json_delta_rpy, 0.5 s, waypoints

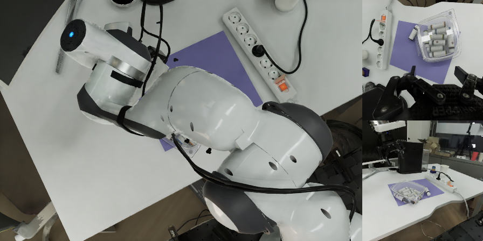R 540 117 195, -17 -36 -92, -27 91 -31, 88. Camera 174 213 1408, 19 -10 -98, -43 -90 0

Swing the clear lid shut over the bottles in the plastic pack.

{"done": true}
